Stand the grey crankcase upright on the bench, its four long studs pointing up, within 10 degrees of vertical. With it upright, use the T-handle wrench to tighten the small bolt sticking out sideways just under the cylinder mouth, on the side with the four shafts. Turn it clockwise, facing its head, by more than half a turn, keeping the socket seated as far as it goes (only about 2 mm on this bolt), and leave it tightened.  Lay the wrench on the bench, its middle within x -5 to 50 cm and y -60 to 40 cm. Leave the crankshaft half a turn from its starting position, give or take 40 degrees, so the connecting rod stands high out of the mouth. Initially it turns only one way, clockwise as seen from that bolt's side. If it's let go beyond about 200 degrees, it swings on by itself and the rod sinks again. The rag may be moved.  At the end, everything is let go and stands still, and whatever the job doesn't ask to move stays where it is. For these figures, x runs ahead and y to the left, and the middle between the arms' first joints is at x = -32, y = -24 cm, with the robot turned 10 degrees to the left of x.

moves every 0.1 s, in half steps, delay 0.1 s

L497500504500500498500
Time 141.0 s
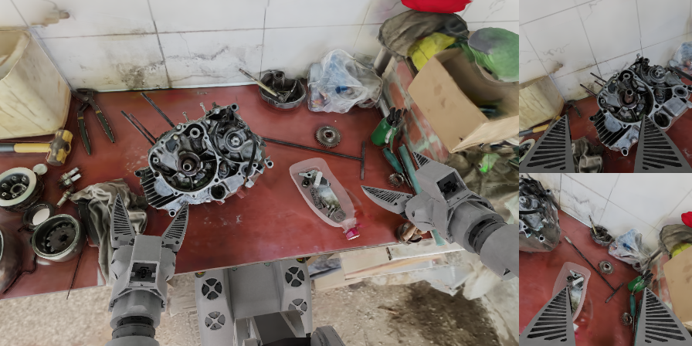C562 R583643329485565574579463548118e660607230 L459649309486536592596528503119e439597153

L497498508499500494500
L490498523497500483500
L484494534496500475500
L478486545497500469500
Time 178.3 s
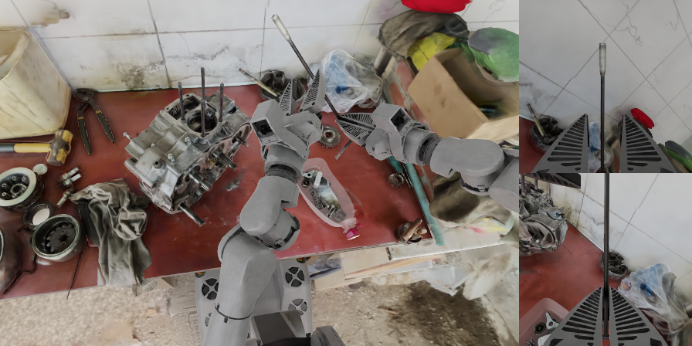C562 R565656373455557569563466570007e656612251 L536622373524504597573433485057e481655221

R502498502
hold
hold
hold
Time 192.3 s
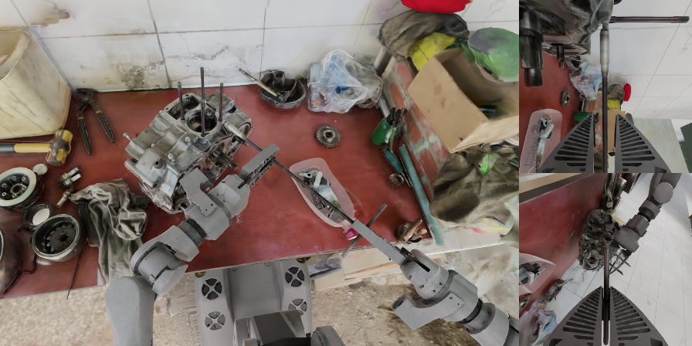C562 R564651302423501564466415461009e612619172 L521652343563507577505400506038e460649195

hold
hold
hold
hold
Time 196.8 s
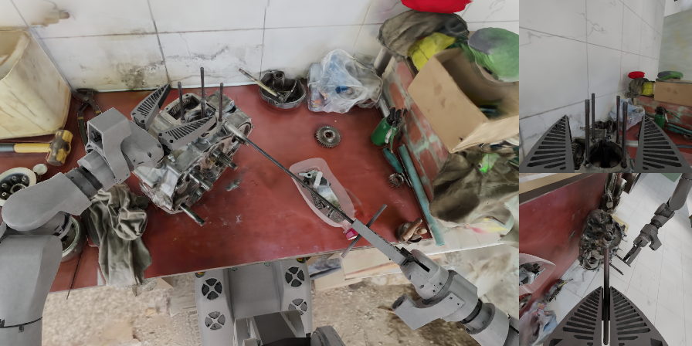C562 R564651302423501564466415461009e612619172 L475629358559509580580499440119e425629204

hold
hold
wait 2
L505500505
L511500508
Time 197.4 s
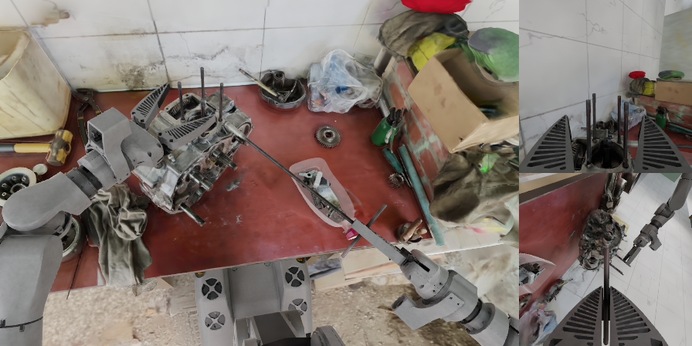C562 R564651302423501564466415461009e612619172 L475629359559509580581500441119e425629205

L520500515
L529502523
L523502520
L516500515
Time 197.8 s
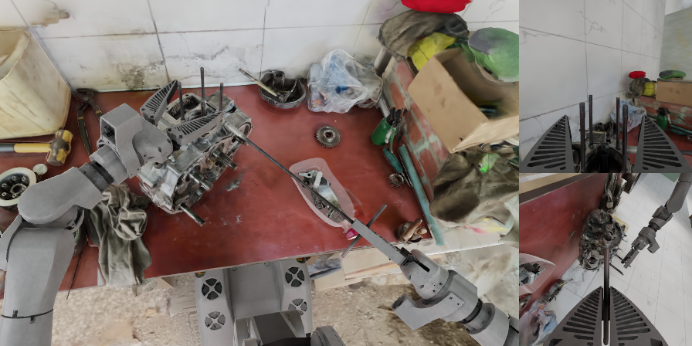C562 R564651302423501564466415461009e612619172 L480630362559508580581500441119e426630208

L507502507500500500460
L502502502498500500460
L500502500498500500460
L507502495498502500460
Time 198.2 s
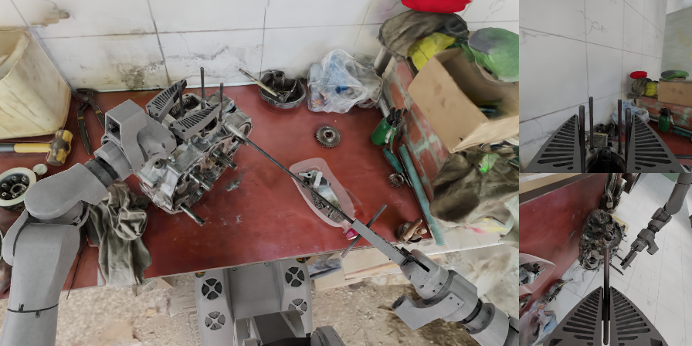C562 R564651302423501564466415461009e612619172 L480630364558509581581500441088e426631210

L505502495498502500460
L505502495498502500460
L507502495
L507502495
L505500495
L505500495
L507500497
L507500497
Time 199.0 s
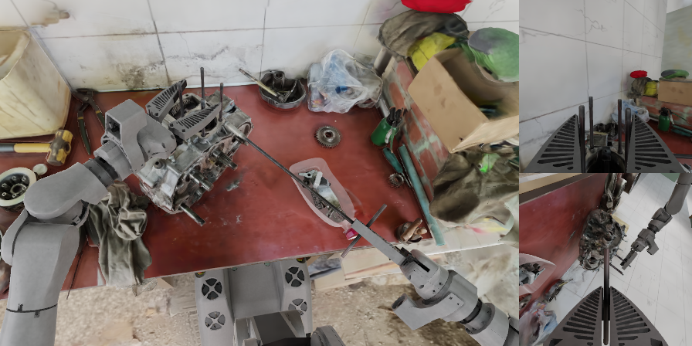C562 R564652302423501564466415461009e612619172 L480630364558509581581500442088e426631210

L505500495
L505500495
R498500502500500500509 L507500495
L507500495
L505500497
R498500502498500502500 L505500497
R498500502493500505500e518492501 L507500495
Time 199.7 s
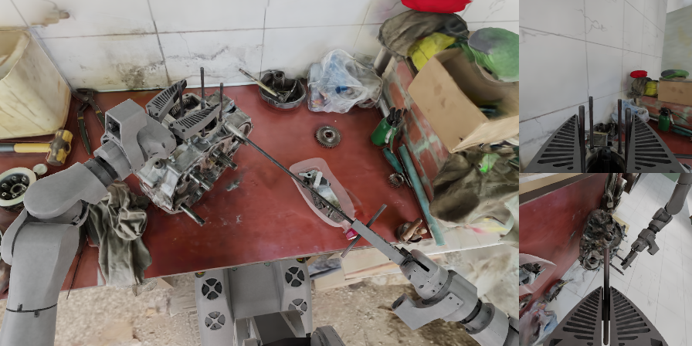C562 R564652302424502565465414462009e613619172 L480630364558509581581500441088e426631210

R498496502492500509500e522492502 L507500495
R498498498490500511500 L505500497
R498498500486500512500 L505500497
R498500500482500513500 L507500495
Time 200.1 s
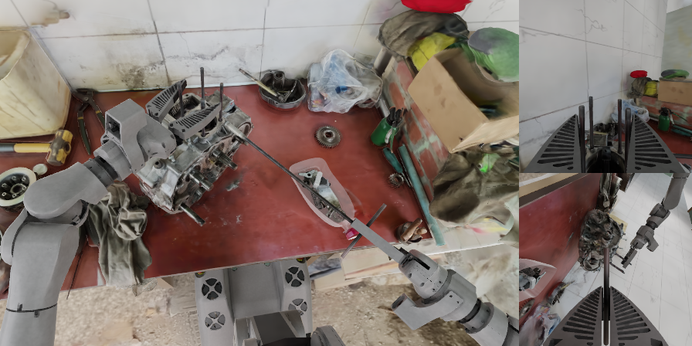C562 R564652302424502565471410468009e615618172 L480630364558509581581500442088e426631210

R498498500481500515500 L507500495
R498498498481500517500 L505500497
R498498500481498517500 L505500497
R500498500481498517500 L507500495
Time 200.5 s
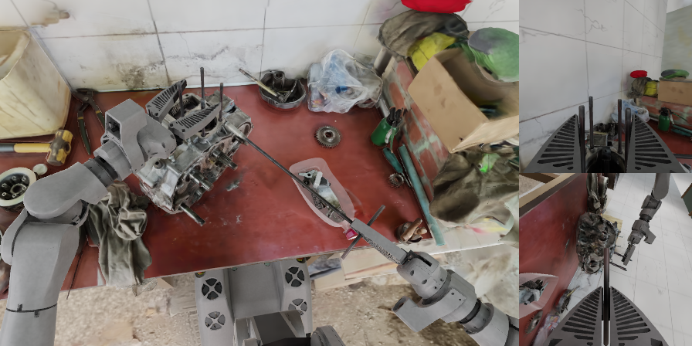C562 R563652302424502565482403482009e617618173 L480630364558509581581500442088e426630210

R500498500481500517500 L507500495
R500498500481500517500 L505500497
R500500500481500517500 L505500497
R500500500481500515500 L507500495
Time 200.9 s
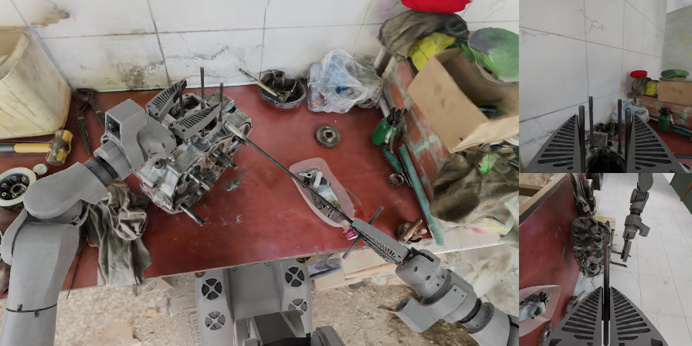C562 R564652302424502564494400495009e620618175 L480630364558509581581500442088e426630210

R500500500481500515500 L507500495
R498500500481500517500 L505500497
R498500500479500517500 L505500497
R498500498479500517500 L507500495
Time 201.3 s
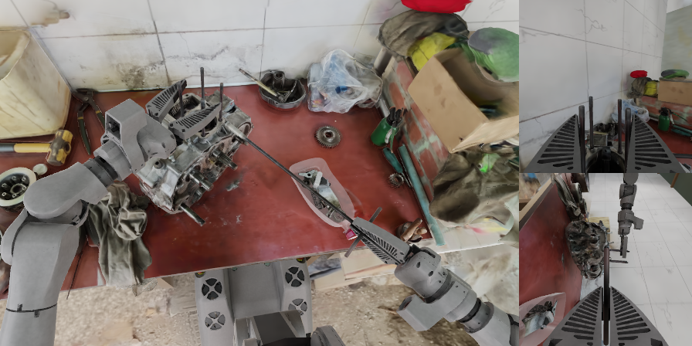C562 R564652302424502565505401509009e622618176 L480630364558509581581500442088e426630210

R497500495481498517500 L507500495
R497500495481498517500 L507500497
R496500497479500517500 L505500497
R497500495479500517500 L505500495
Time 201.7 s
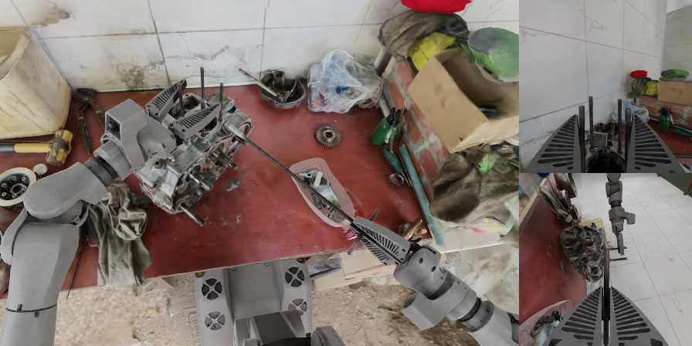C562 R563651302424502565517404523009e626616177 L480630364558509581581500442088e426630210

R498502498481500517500 L507500495
R500504500481500517500 L507500497
R500502500479500517500 L507500497
R500502498479500515500 L505500495
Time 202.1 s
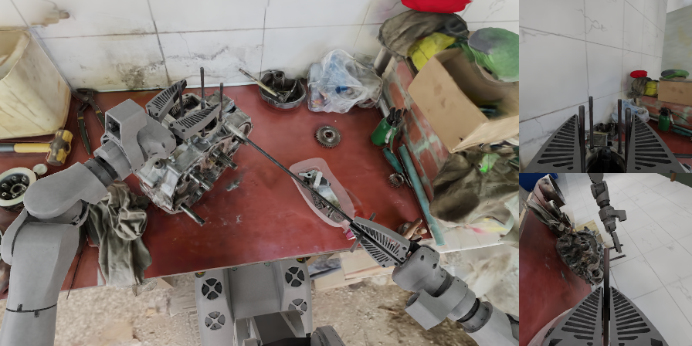C562 R563651302424501565528411535009e630614178 L480630364558509581581500442088e426630210

R500504498479500515500 L505500495
R502504498479500515500e512492504 L507500497
R502504498479500515500e510494504 L507500497
R500502498481500517500 L505500495
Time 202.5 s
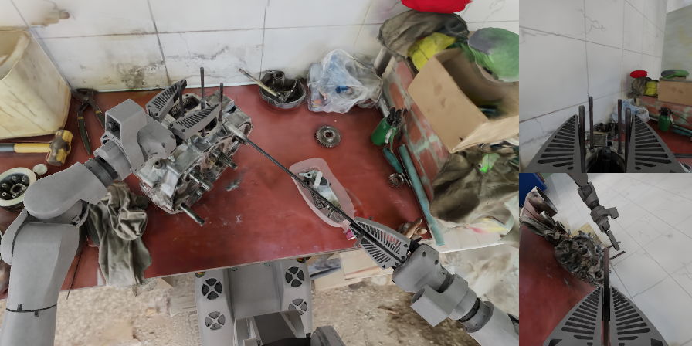C562 R563651302424502565538420547009e634611179 L480630364558509581581500442088e426630210

R500502498481500517500 L505500495
R500504498479500517500 L507500497
R500504498479500515500 L507500497
R500506498479500515500 L505500495
